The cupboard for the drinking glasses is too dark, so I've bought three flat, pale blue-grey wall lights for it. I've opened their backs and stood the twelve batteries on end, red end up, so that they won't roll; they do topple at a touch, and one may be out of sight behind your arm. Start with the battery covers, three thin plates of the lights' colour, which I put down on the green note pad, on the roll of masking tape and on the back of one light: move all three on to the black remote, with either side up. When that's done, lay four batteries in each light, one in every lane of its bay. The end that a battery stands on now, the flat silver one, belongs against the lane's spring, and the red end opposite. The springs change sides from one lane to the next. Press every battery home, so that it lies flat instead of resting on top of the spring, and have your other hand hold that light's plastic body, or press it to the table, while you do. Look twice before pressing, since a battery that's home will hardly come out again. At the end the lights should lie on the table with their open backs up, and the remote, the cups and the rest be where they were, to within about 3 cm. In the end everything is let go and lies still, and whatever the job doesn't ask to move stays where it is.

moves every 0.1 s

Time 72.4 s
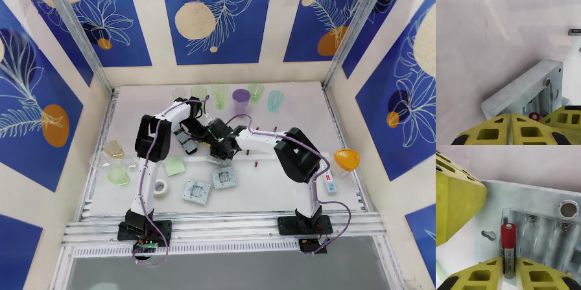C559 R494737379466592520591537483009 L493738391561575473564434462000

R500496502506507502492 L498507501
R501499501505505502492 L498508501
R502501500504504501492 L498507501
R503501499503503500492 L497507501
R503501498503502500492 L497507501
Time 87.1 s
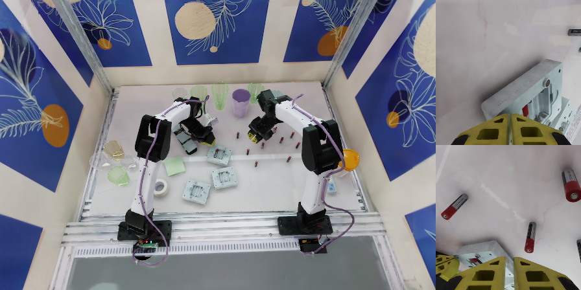C559 R535725392464593498565524428005 L493738391561574473564433462000

R535479502492507503500 L497507501
R529482502494505502500 L497507501
R529486502492505502500 L497507501
R529491500490505502500 L497507501
R535493502488507502500 L497507501
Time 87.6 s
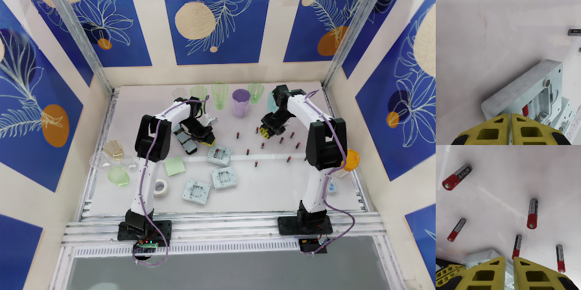C559 R549724396464593496557519420005 L493738391561574473564433462000

R528492500490506502500 L498507501
R528492499490507502500 L497507501
R526492497489507502500 L497508501
R528493499489508502500 L497507501
R526494498490507502500 L497507501
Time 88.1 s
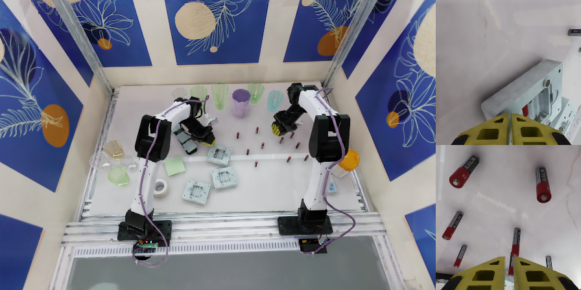C559 R562726401464593492546511412005 L493738391561574473564433462000

R521494496490506502500 L497507501
R515493495491505502500 L497507501
R512493495491505502500 L497507501
R511493494492505502500 L497507501
R509492494492504502500 L497508501
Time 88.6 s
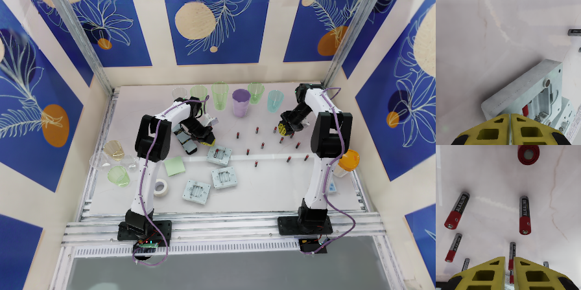C559 R569728402463592489540505409005 L493738391561574473564433462000

R508491493493504502500 L497507501
R507491494493504502500 L497507501
R508491493493504502500 L497507501
R507491494493505502500 L497507501
R505490493493504502500 L497507501
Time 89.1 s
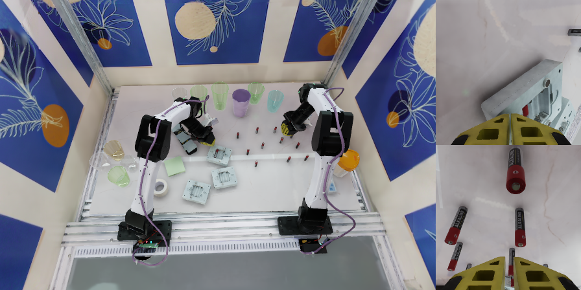C559 R572730403462592487537502407005 L493738391561574473564433462000

R502489493494503502500 L498507501
R500488493495502502500 L497507501
R499488492495502502500 L497507501
R499488492495502502500 L497508501
R499488492495502502500 L497507501
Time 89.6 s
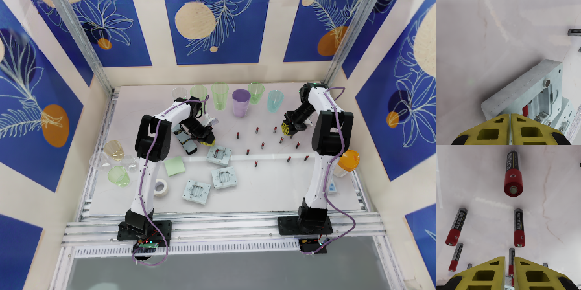C559 R573729403462592487536502407005 L493738391561574473564433462000

R499490492495502502500 L497507501
R499493492495501502500 L497507501
R498496493496501502500 L497507501
R498498495 L497507501
R499500497 L497508501
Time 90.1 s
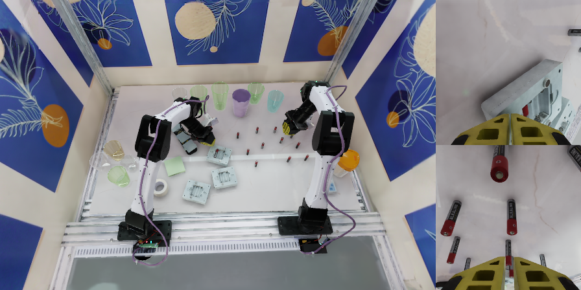C559 R572727401460590484535498406005 L493738391561574473564433462000

L497507501
L497507501
L497507501
R498510499500500500529 L497507501
R496517499500500500529 L497507501
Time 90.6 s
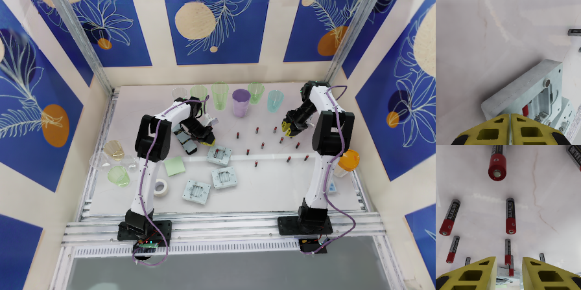C559 R572727400460590483535498406026 L493738391561574473564433462000

R496520498500500500516 L497507501
R496521502 L497507501
R496519506504499499500 L497508501
R496518507504499499500 L497507501
R496517507504499499500 L497507501
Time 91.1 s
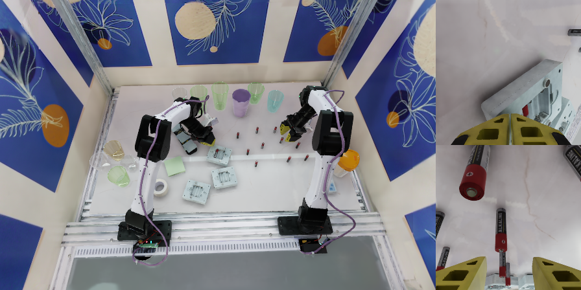C559 R572732399460590481534496406034 L493738391561574473564433462000

R496517506504499499500 L497507501
R496517505503499499500 L497507501
R496517505503499499500 L497507501
R496515506503499499500 L497507501
R495513506503499499500 L498507501
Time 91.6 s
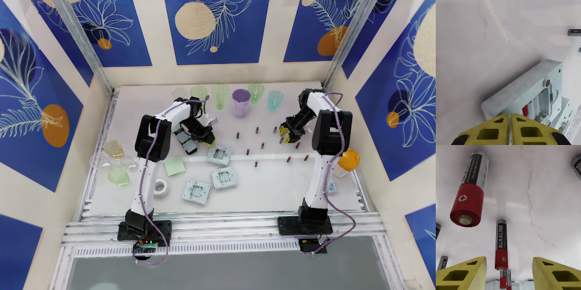C559 R572735399460590482533496406034 L493738391561574473564433462000

R495510505503498499500 L497507501
R495508505503498499500 L497507501
R495508504503498499500 L497507501
R495508504503498499500 L497507501
R495508503503498499500 L497507501
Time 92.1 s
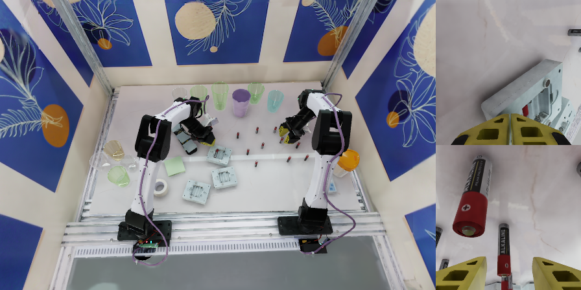C559 R572737399460590483533497406034 L493738391561574473564433462000

R496506503503498499500 L497507501
R498503503 L497507501
R500501503 L497507501
L497507501
L497507501
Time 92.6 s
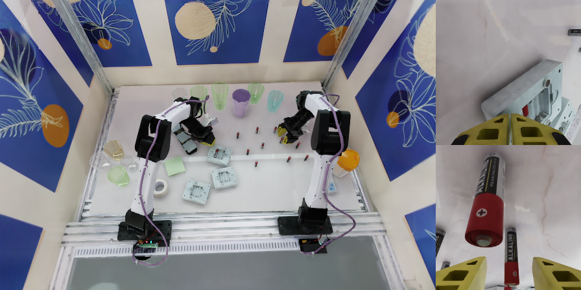C559 R571738400460590484534499406034 L493738391561574473564433462000

L497507501
L497507501
L497507501
L497507501
L497507501
L497508501
L497507501
L497507501
R500499499499500500466 L497507501
R500499499499500500466 L497507501
R500498499500500500487 L497507501
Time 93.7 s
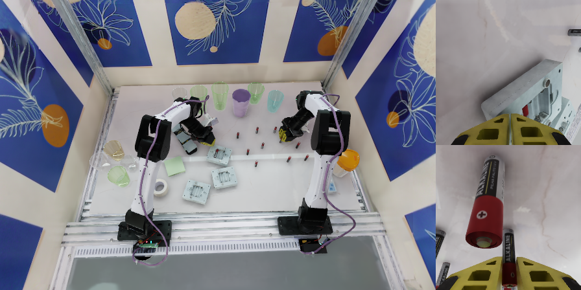C559 R571738400461591484534499406009 L493738391561574473564433462000

R500496500499500501492 L497507501
R500496500499500501492 L497507501
R500496500499500501492 L497507501
R500496500 L497507501
R500496500 L497507501
R500496500 L497507501
R500497500 L497507501
R500494499 L497507501
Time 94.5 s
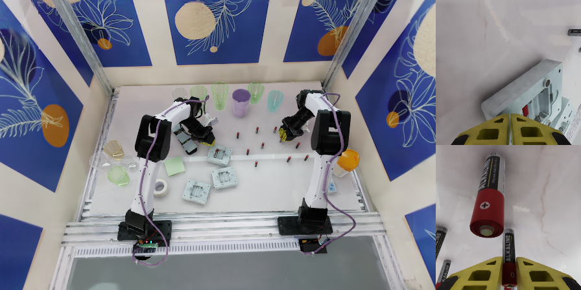C559 R571737400461591484534498406009 L493738391561574473564433462000

R500490499 L497507501
R500481500 L497507501
R499474500 L497507501
R492472497506497496492 L497507501
R485474494511493491492 L497507501
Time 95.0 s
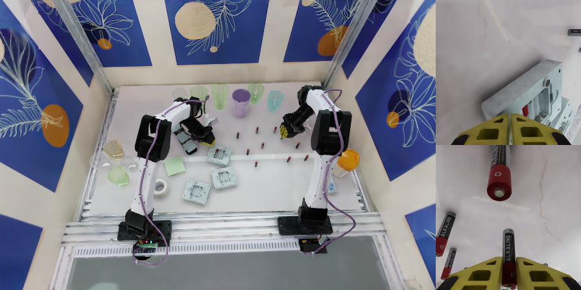C559 R571732400462591483535498407009 L493738391561574473564433462000

R476474491516491486492 L497507501
R470472495522489484492 L497507501
R468476501526490483492 L497507501
R470481504527492483492 L497507501
R469486506527493482492 L497507501
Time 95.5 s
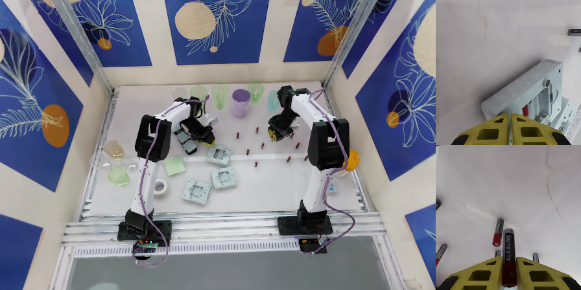C559 R556724392480598494553506415009 L493738391561574473564433462000

R467487508528494483492 L497507501
R478488513523498488492 L497507501
R478488513524498489492 L497507501
R475488513525498489492 L497507501
R479489511522499490492 L497507501
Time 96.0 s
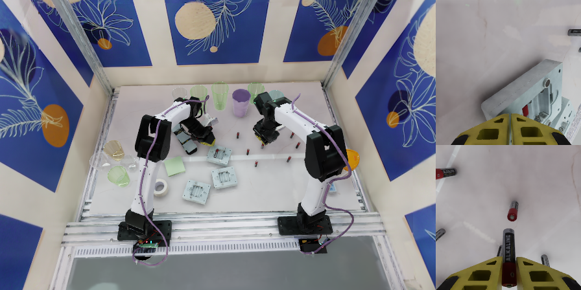C559 R544724389496599510564510424009 L493738391561574473564433462000

R470487509524496491492 L497508501
R469487510526497490492 L497507501
R476487511524499492492 L497507501
R470487509525497492492 L497507501
R468487510526497492492 L497507501
